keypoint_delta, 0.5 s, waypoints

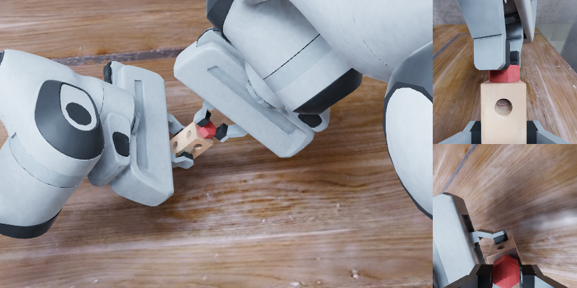R -4 749 531, -65 76 -7, 75 61 -26, 22. L -46 795 526, 76 64 8, 11 0 -99, 29. Camera 893, 0 83 56, 100 0 0

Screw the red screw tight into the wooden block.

R499500500505504498496497501 L501499500502500470496500531
